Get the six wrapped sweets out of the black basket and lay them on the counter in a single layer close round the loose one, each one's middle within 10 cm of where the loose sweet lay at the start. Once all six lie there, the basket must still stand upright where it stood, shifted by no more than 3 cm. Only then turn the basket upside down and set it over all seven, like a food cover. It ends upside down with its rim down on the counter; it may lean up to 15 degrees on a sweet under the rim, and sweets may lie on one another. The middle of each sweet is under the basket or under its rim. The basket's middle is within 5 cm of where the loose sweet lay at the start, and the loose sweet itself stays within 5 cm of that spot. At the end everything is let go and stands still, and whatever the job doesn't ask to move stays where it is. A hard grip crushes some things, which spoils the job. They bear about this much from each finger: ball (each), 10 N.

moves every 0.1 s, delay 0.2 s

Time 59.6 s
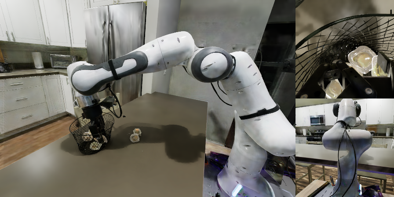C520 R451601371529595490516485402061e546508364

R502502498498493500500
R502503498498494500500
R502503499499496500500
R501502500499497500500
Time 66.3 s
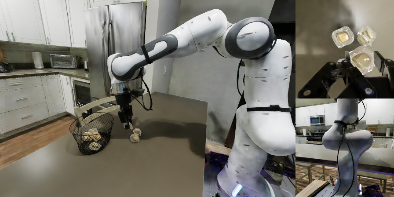C520 R479591386523595480485483403047e572487365

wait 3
R500510501
R500519501
R500527502
R497532502
R495530502
R494525502
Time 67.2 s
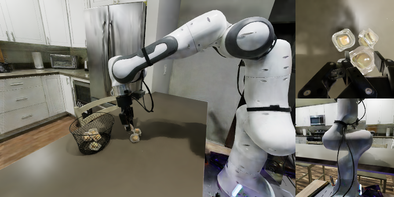C520 R481595385524595480484484403047e571487365

R493517503
R493511503
R493507503
R493506503
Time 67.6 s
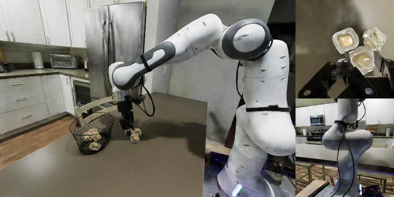C520 R481600385525595480484484403047e570488365

R493506503500499501515
R493506503500499501515
R494505502499499501513
R495504502
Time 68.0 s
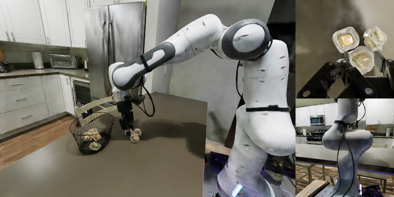C520 R481601385524595480484484403050e570488365

R496502501
R497500501
R497499500
R499499500
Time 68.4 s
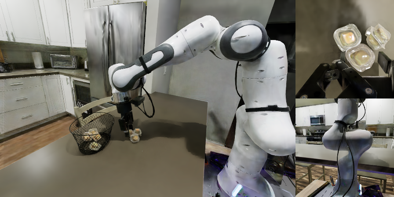C520 R480602386524595480484484403063e569489366

hold
hold
hold
R500493501
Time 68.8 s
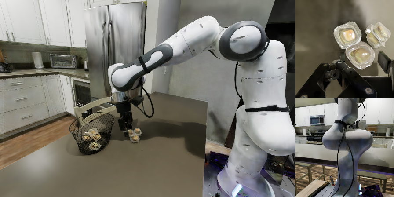C520 R479602386523595480485483403063e568489366

R498486502
R498474502500502499500
R500464501500505499500
R502449500500510498500
R505436499500516497500
R499430494501520496500
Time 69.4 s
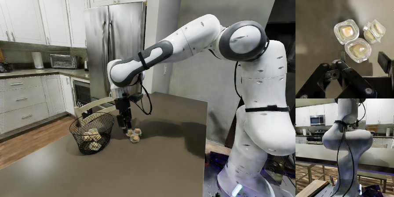C520 R477597387523595479484482403063e569489366

R493429489501523496500
R481449481501522495500
R473470475501520495500
R468488472501518494500
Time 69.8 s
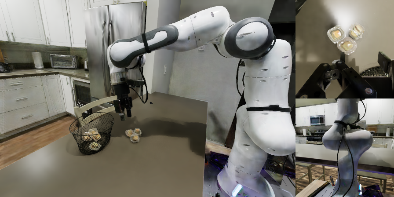C520 R475578385520595474468482407063e572487365

R463499470500516494500
R459503469500516493500
R459503471500515494500
R459508472501516493500
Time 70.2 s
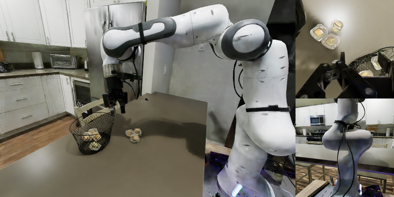C520 R466572378517594471453482414063e568489365

R460512473501517493500
R463515475501516493500
R470522479501515494500
R478525484501513494500
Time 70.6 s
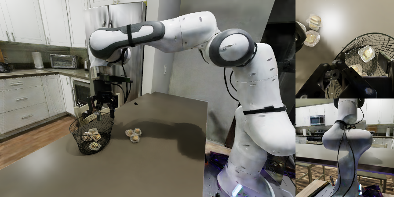C520 R455574370516593467441482421063e559495365

R483526488501511495500
R485523490501510496500
R488518492501509498500
R490514492502507498500
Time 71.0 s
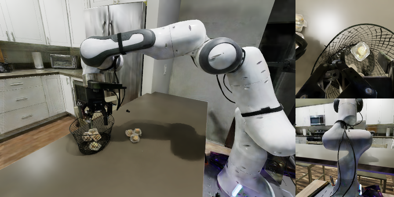C520 R449582365518592464433485427063e553501365

R492512493502506498500
R493510493502506498500
R493510493502505499500
R494510493502505499500
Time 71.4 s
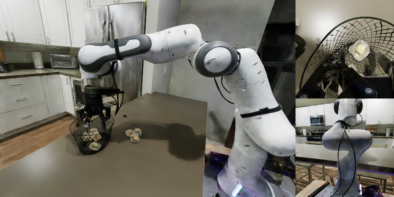C520 R447586364517591463430485430063e551503366

R494510493502505499500
R495509493502505498500
R497507494502504498500
R497504495502504499500
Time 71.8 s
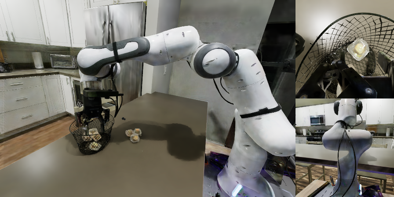C520 R445589363517591463429485431063e550504366

R497502496503504499500
R497501496503504499500
R498501496503504499500
R499501496502503499500
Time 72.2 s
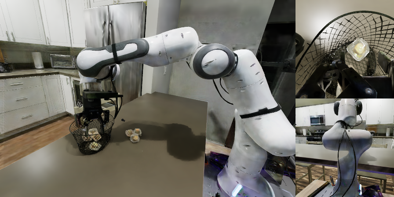C520 R445590363517591462428485432063e549505365

hold
hold
R502501504
R502501504
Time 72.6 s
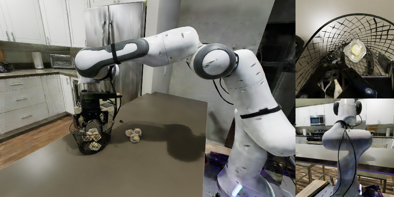C520 R444590361516591463426486434063e549505365

R502501503
R502500501
R501500500
hold
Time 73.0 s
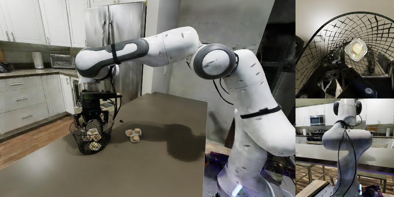C520 R444590362516592463426487434063e549505365

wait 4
R503510499500505500500
R505518498500510500500
R505519497500512500500
R506517493499510500500
R506511491498507500500
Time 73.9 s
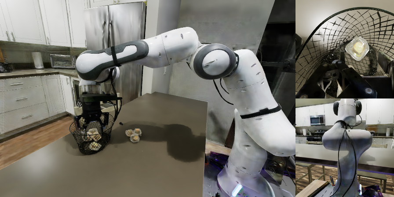C520 R444594363515592464423488437063e549505365

R505508490498504501500
R503505490498503501500
R502503491498503501500
R502503491498503501500
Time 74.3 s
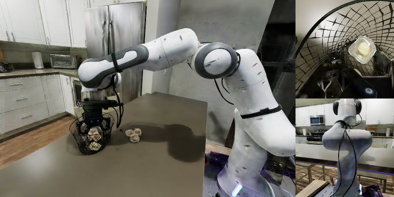C520 R445600362514592464421489440063e550504364

R502503492498503501500
R502504492497503501500
R502502492497503500500
R501499493497503500500
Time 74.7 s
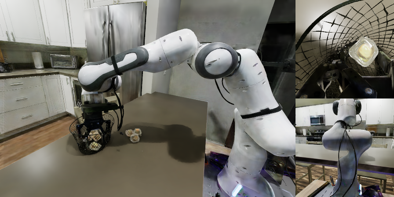C520 R446602361513593465420489440063e549504364

R500497493497502501500
R499496493497502501500
R499496494498502501500
R499496494498502501500
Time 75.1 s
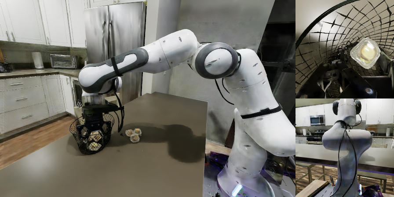C520 R446603361514592464420489441063e549504364

R500497495
R501497497
R501498498
hold
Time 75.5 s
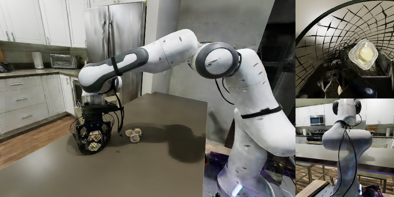C520 R446603359513592463420487442063e550504363

hold
hold
hold
hold
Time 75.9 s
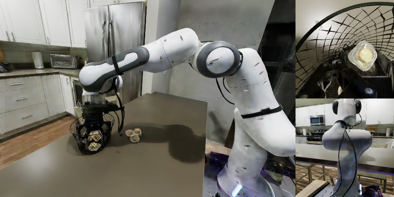C520 R446602359512592462419487442063e550503363

R500500501500500500483
R500500501500500500483
R500500501500500500485
R500500500500500500495
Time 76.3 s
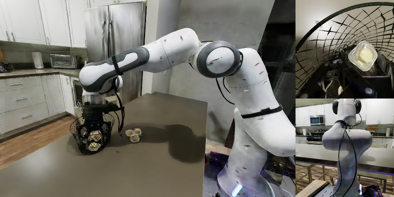C520 R446602359512592463419487442060e550503363

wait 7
R498490504
R497479508
R496458513
R496440516
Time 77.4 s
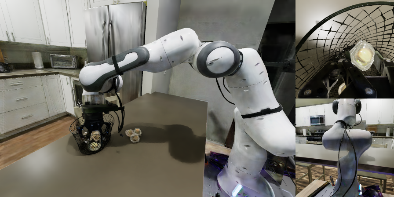C520 R446602359512592463419487442045e550503363

R500426516499501499500
R504420517
R515440524500501498500
R525462531500501498500
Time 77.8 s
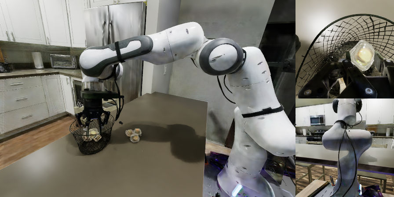C520 R445586362510592462419486443045e553500364

R532481537500501497500
R529494530500501497500
R533500530
R536501530
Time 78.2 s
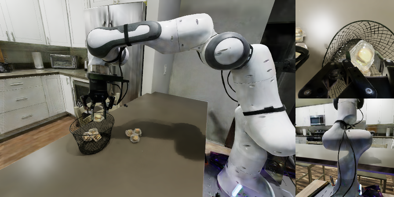C520 R449573370509592462417486447045e558496365

R540501534
R534500529
R536499531501498500500
R537499532
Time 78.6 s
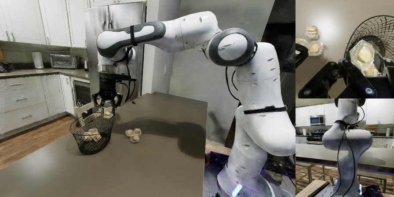C520 R457573378509592461415487448045e563493367

R540500536
R533500531501497500500
R533503531
R534506532501498500500
